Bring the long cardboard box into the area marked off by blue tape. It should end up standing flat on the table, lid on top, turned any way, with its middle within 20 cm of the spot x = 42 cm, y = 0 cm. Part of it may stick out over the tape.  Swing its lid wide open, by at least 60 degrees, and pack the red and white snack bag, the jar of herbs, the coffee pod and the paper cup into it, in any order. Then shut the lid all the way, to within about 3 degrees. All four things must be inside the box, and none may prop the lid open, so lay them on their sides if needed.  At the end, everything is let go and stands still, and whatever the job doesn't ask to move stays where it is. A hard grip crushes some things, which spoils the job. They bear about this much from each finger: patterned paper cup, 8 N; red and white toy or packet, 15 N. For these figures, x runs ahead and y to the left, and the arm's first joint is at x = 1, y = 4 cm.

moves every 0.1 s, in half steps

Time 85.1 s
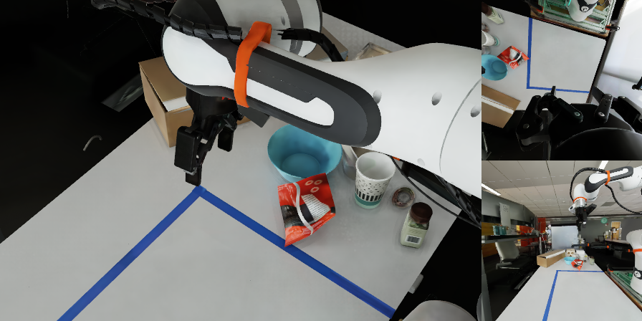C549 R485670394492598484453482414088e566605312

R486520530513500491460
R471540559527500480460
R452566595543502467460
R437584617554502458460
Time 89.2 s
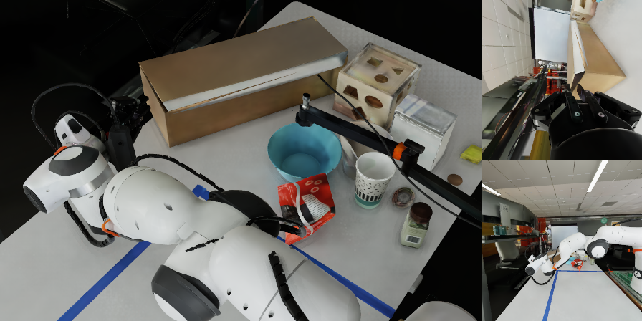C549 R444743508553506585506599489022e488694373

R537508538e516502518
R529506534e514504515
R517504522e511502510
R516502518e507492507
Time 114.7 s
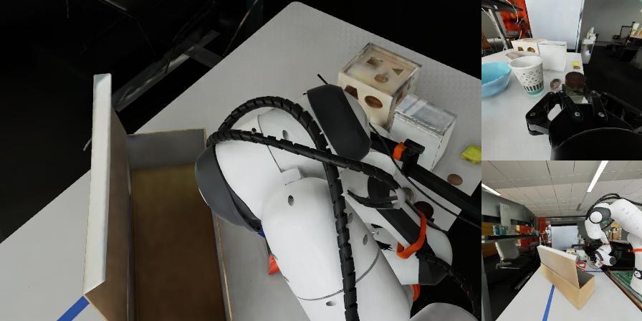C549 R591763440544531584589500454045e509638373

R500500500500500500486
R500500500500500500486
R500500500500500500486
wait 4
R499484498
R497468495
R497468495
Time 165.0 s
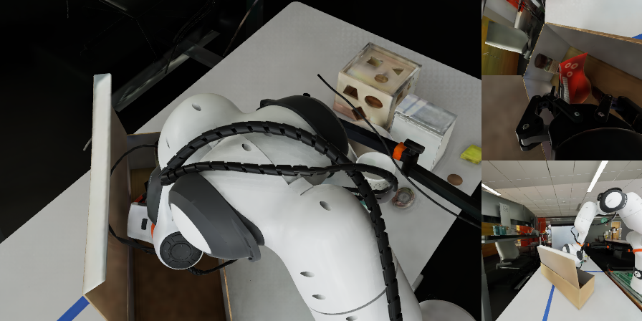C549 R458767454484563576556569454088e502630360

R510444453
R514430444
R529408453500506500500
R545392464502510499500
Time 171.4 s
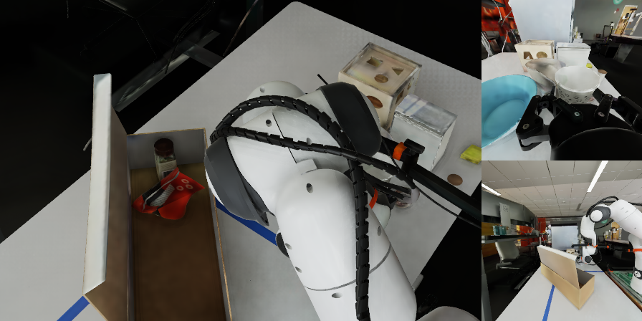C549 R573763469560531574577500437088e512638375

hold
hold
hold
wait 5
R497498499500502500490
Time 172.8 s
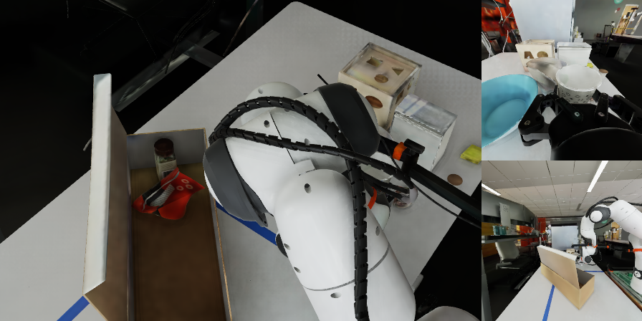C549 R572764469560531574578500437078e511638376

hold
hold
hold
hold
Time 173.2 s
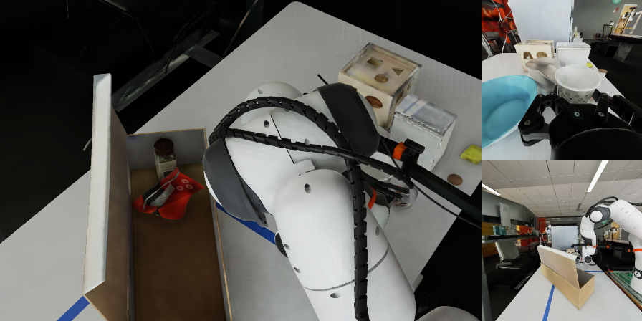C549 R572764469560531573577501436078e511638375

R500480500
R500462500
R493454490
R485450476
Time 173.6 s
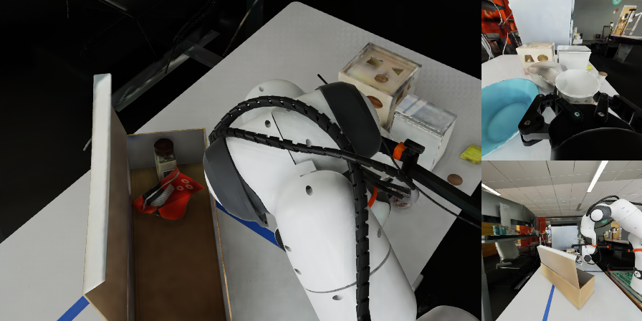C549 R572761470560530574577501436078e511637374

R481462467
R481476463
R484484465
R489488469
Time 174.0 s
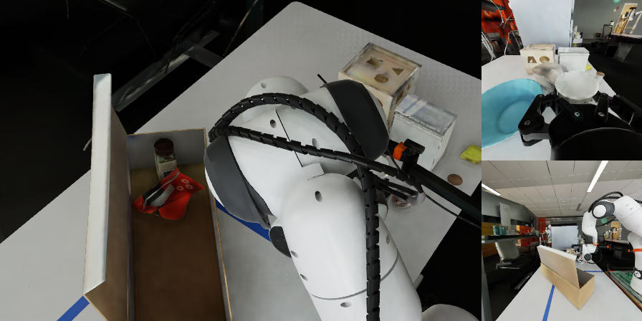C549 R569757467560532573577501436078e512632371

R492488472
R494488475
R497486481
R500486486
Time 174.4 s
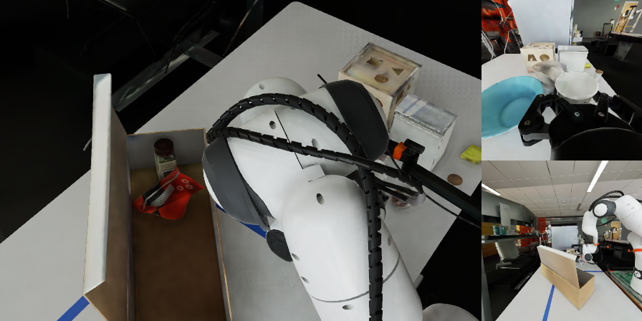C549 R567758464560533573577501436078e512631369

R502484489
R503484491
R503484491
R505484492
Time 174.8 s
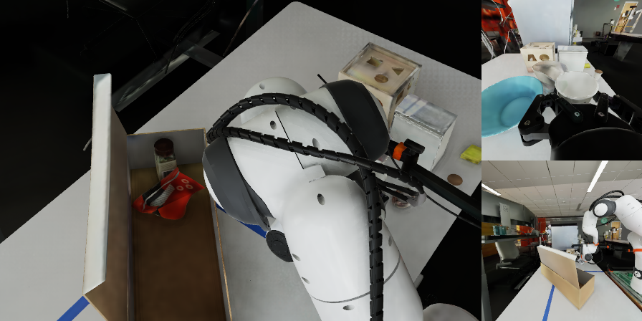C549 R568757464560533573577501436078e512631369

R503486493
R501490494
R498494497
hold
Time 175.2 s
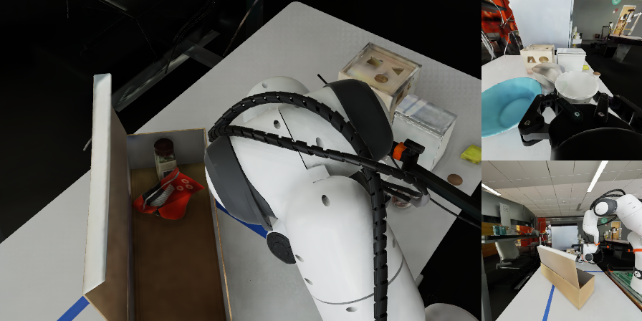C549 R568756463561531573577500436078e512630368

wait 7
R502502503
R502502503
R474480489497494499500
R446458475497488499500
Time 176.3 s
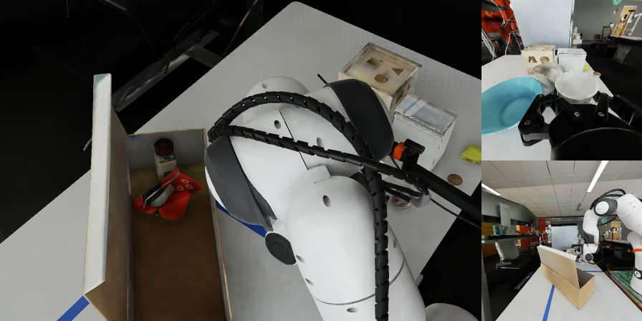C549 R566755463560531574578500437078e513628367

R406430458496480500500
R378408441496474500500
R362398430492470503500
R357396423492466505500
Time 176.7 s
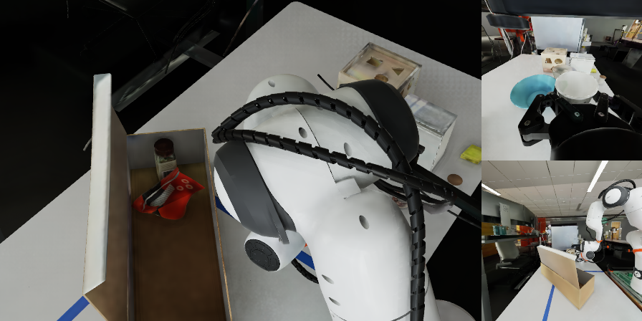C549 R548745458551532580585497447078e517618356

R356402421492464505500
R356410421490462507500
R352420426490458507500
R346428431490454507500
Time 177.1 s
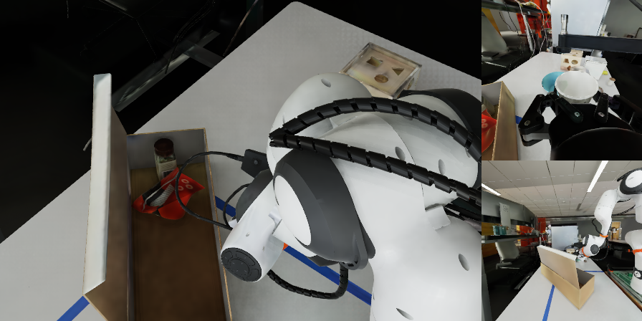C549 R529735450537536586592497461078e530608343

R339436435490450507500
R334442438490448507500
R331456440488446508500
R327466443485446507500
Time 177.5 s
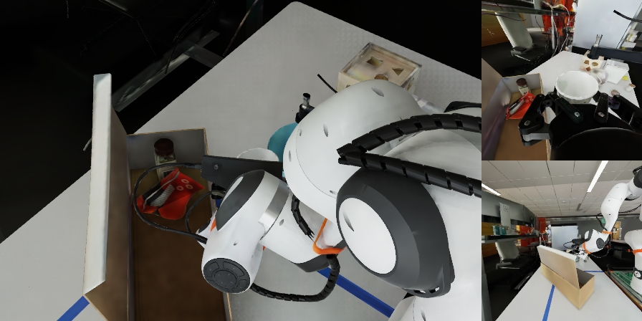C549 R502725441513540591599498487078e542604334

R333488448485450507500
R338506455487454506500
R353536468491462504500
R364562478491468501500
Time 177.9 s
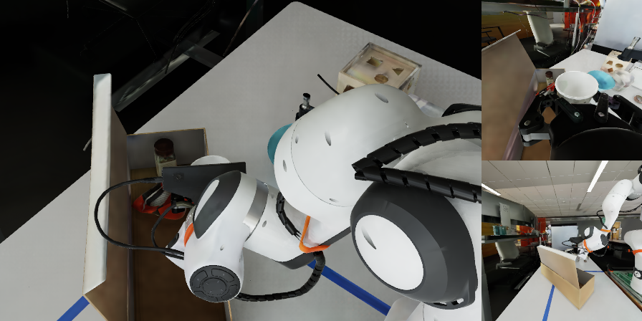C549 R481723434493544590600500508078e542604332

R388600492491478501500
R403628501491484501500
R416646509493490500500
R424654511493492500500
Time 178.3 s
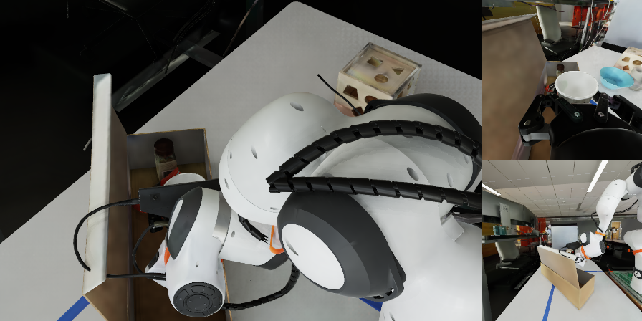C549 R470733432488545589599499514078e528607336

R435644513494494502500
R447630513496496500500
R461610513
R473592510
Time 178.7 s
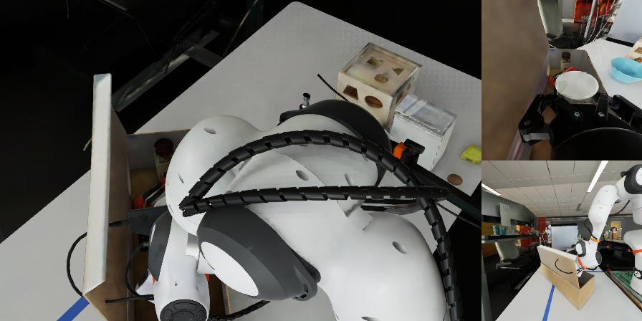C549 R464751433487547587599498515078e509616341

R479572509
R485560507
R487542506499496506500
R489530505499496506500
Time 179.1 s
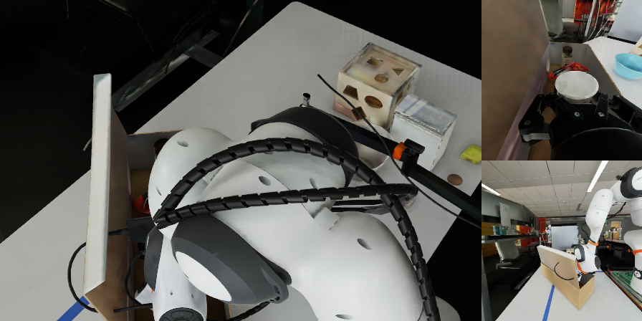C549 R463757433487547587599498515078e503620343

R491522504
R491518504
R492518503
R494518502
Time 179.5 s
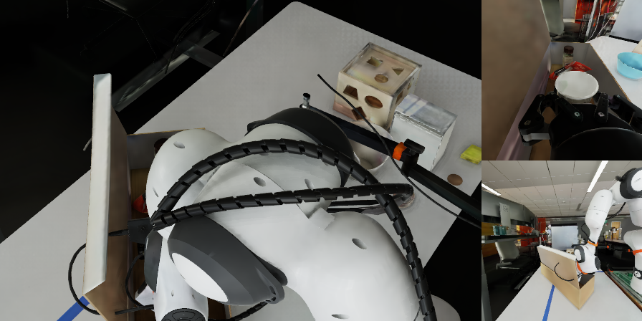C549 R462758434486547587599500516078e502621343

R497516502
R498510501
R498504501
hold
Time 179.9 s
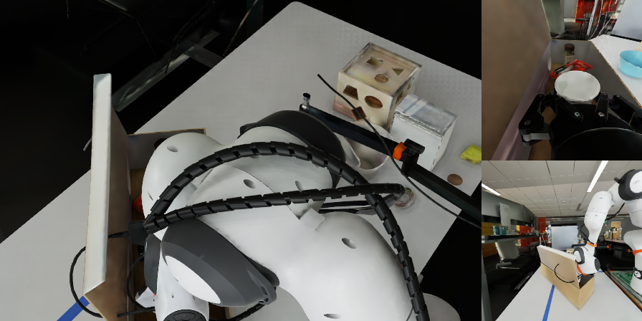C549 R461760434485547587599500517078e500623343

hold
R501498497
R501498497
R502498496
R503498498
R503498498
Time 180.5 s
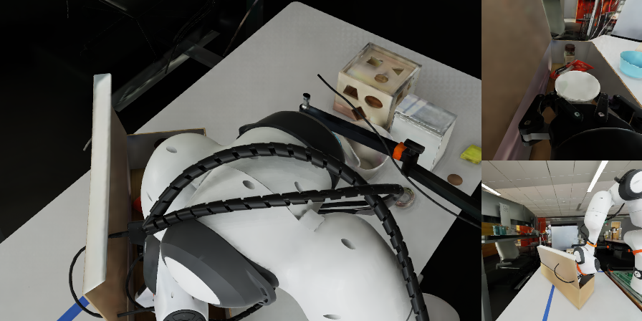C549 R461760434485547587599500517078e500623343

R503498498
hold
hold
hold
R501496497500500500510
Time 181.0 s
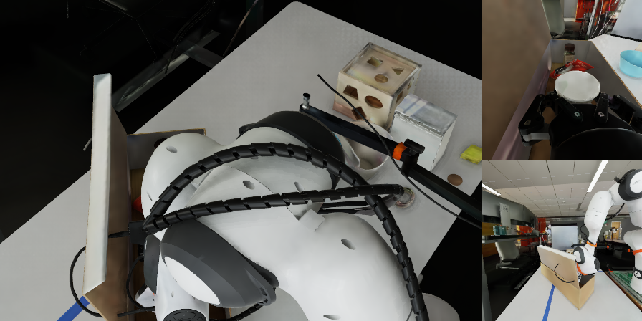C549 R461760434485547587599500517079e500623343

R501496497500500500510
R501496497500500500508
hold
hold
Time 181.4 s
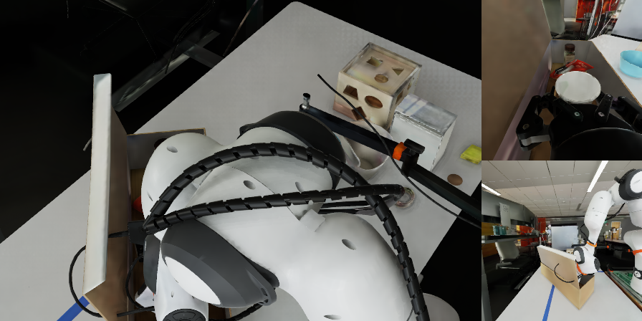C549 R461760434485547587599501517088e500623343

hold
hold
hold
hold
hold
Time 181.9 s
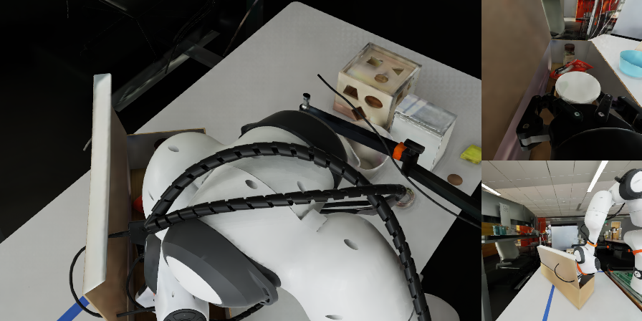C549 R461760434485547587599501517088e500622343

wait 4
R503488479
R508478457
R511462440
R514446434
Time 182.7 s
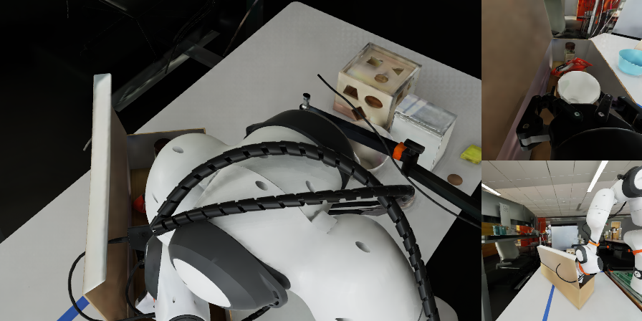C549 R462758428484549586598501517088e504619341

R522406445502504499500
R528370458500508500500
R534336468498510501500
R538318471497510502500
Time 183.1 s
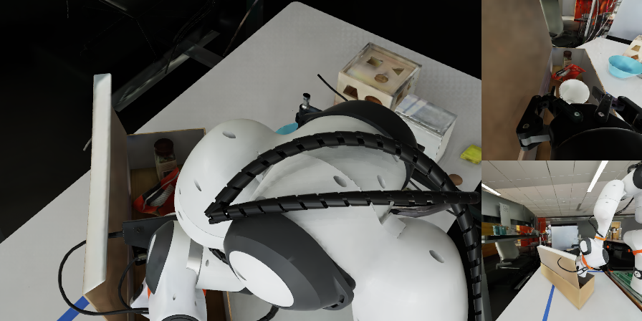C549 R463746423487549586599500515088e515611336

R542312468494510502500
R544312465492510503500
R558318472491516504500
R574324481491520504500
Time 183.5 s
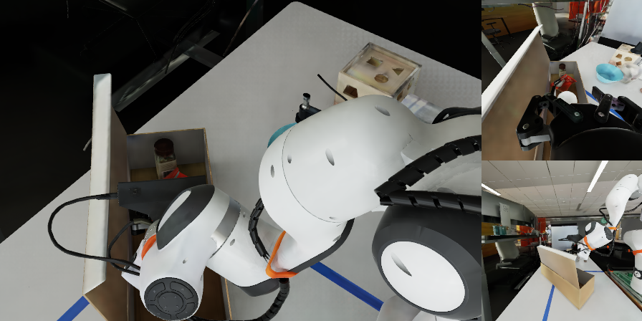C549 R467717419492552585600501508088e549604328

R604340499492532503469
R627356513494542502469
R650390529496554500472
R665416541496560500481
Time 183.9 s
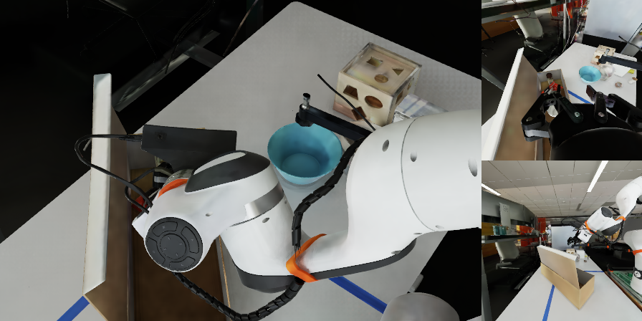C549 R484697422508556583599504488062e572606320

R671448551496566500491
R672468560496570500500
R669478567494572499500
R666482573494574499500
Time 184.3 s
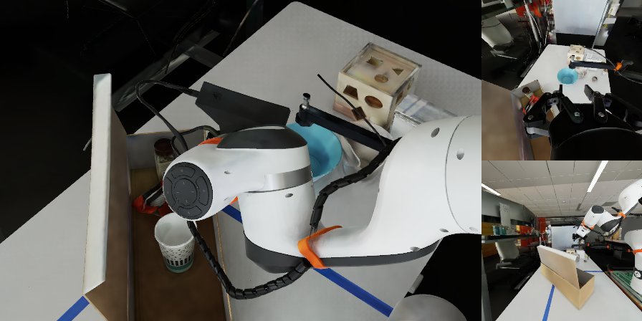C549 R509692429533559574590505456057e577608316

R664482580496574500500
R660484582496576500500
R660484585497576499500
R660484585496578498500
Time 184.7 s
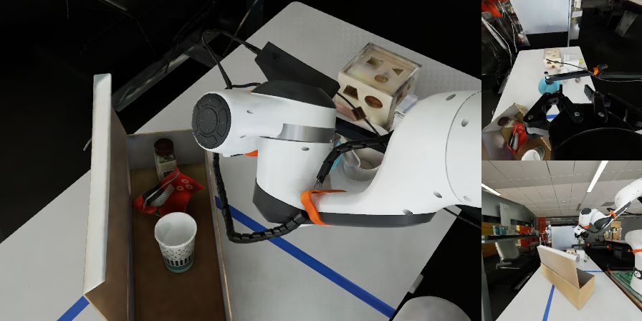C549 R531691438551563559573504432057e574607317

R658484586498578497500
R656482587498580497500
R655486586498580497500
R653490587498580497500
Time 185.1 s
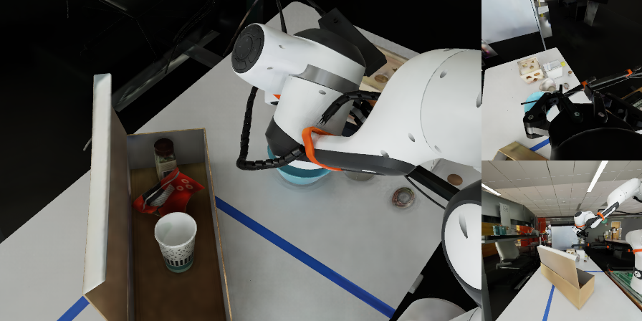C549 R558691448566568532541503409057e562604326

R651506586497576499500
R648522585498574501500
R638552585498566508500
R631574585500560512500
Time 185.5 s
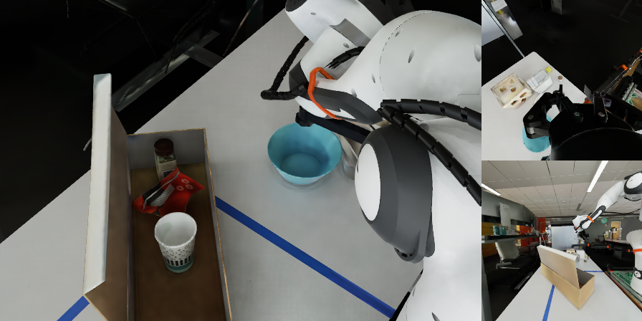C549 R578695455567574508510502400057e549605337

R616602580502550518500
R604622573504542521500
R591640563506536525500
R581652555507530529500
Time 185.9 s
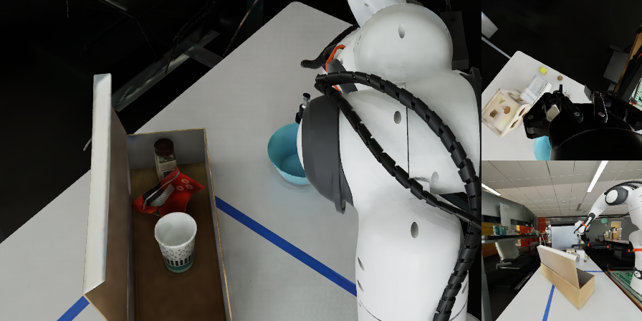C549 R595711461555584495485504401057e538612355

R574660548506528532500
R570664545506526534500
R569668544507526536500
R569672544508524538500
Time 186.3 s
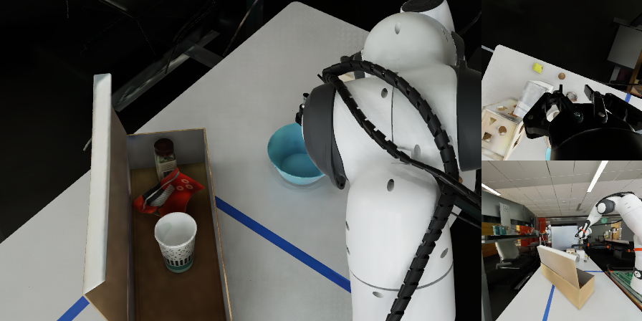C549 R607735465534594493469504405057e542622371

R565668541508524538500
R559664540507522536500
R547642536505518530500
R534622535503514527500
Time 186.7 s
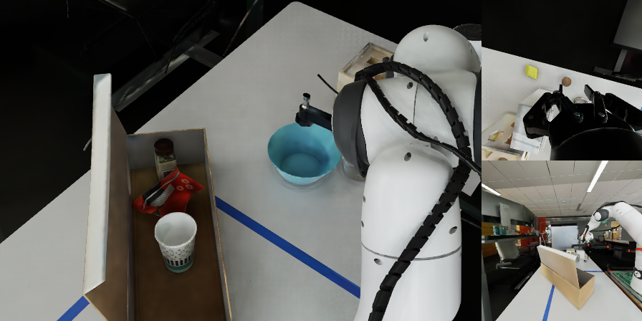C549 R617755467517598495458502409057e552632381

R516586532502508518500
R501558528500504512500
R492540522498502508500
R488532518499502506500
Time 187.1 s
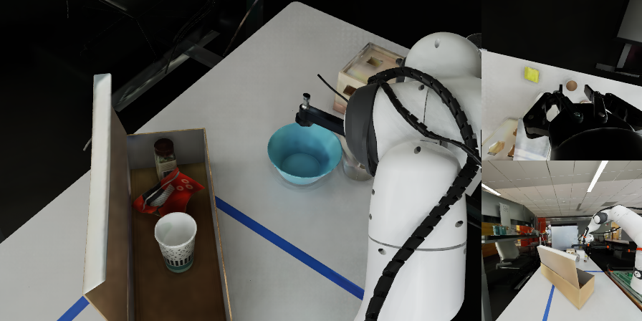C549 R620760470513599496456502410057e556637384

R487530513497502507500
R490532507496502505500
R493530504496502505500
R497524499
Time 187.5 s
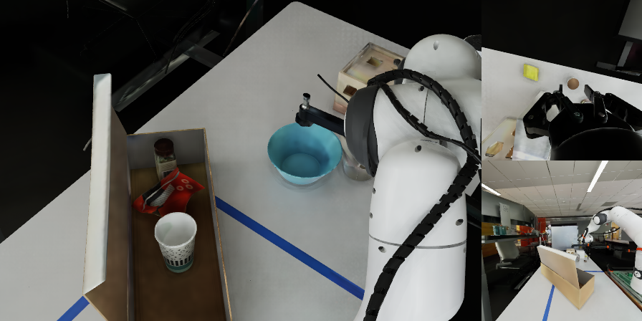C549 R618763471512599496456501410057e556638386

R499512498
hold
R497494499
R497492499
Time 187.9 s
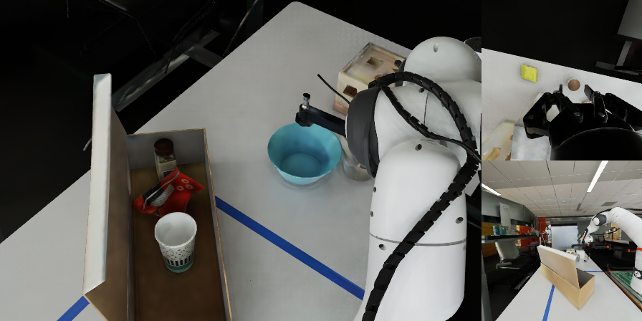C549 R618764471511599495456500410057e557640387

R496494498
R498496497
R497496495
R497496495
R497496495
R497496495
R497496495
R497514492501498502500
R495528489502496503500
R495532489502494503500
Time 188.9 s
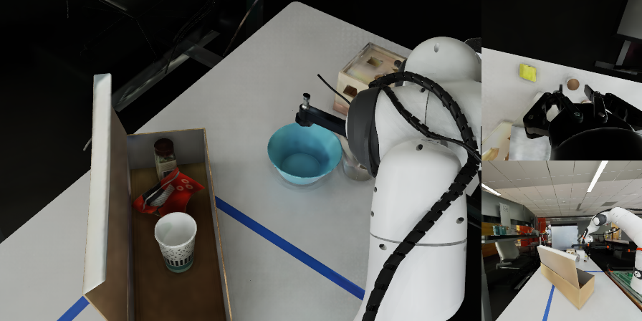C549 R617766470509599494456499410057e557640387

R503536493502494503500
R507536500504496500500
R510536505506496498500
R512534507506496498500
